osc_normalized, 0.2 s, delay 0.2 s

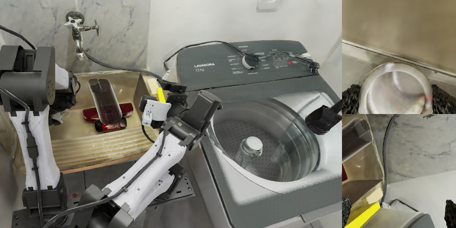R 217 -173 732, 93 29 -21, 30 -30 90, 93. L 342 239 560, 13 85 -51, -95 -4 -32, 69. Camera -250 1 1253, 57 -29 -77, -29 -95 14

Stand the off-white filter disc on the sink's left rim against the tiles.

[0.000, 0.000, 0.000, 0.000, 0.000, 0.000, -0.97, 0.000, 0.000, 0.000, 0.000, 0.000, 0.000, -0.38]
